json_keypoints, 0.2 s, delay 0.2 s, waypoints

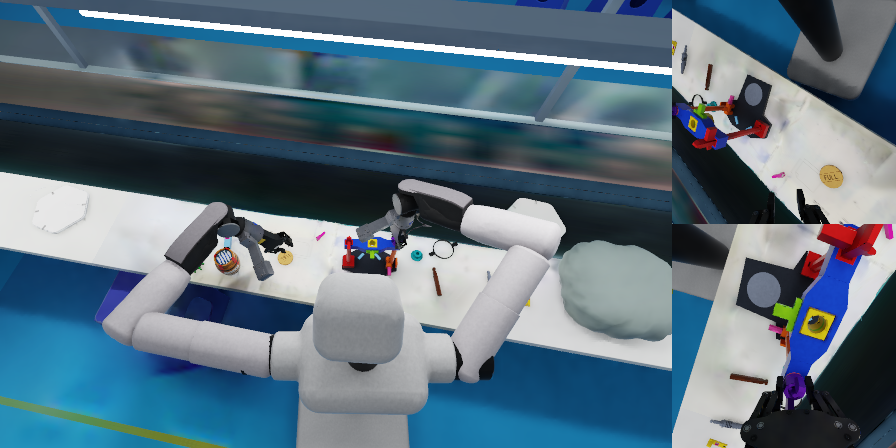R 404 -128 211, 0 -1 -100, 96 29 0, 26. L 364 233 244, 12 -48 -87, -37 79 -49, 27. Camera -113 34 1297, 47 3 -88, 2 -100 -2
{"right": {"points": [403.7, -127.1, 331.1, 382.1, -134.6, 211.0, 426.3, -121.4, 211.1]}, "left": {"points": [349.6, 290.6, 348.1, 355.1, 251.5, 232.3, 372.5, 214.0, 255.5]}}

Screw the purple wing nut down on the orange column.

{"right": {"points": [406.2, -128.3, 331.0, 396.6, -126.3, 210.9, 416.2, -130.3, 211.0]}, "left": {"points": [349.3, 289.7, 348.5, 355.3, 251.8, 232.4, 372.5, 213.6, 255.6]}}
